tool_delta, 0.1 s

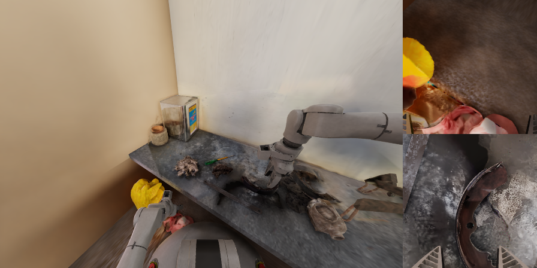R 333 496 354, 1 100 7, 25 -7 97, 56. L -192 842 393, 2 87 50, 100 -2 -1, 119. Base. Camera 605, 0 54 84, 100 0 0

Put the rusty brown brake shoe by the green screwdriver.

R498497514502499504499 L500500500
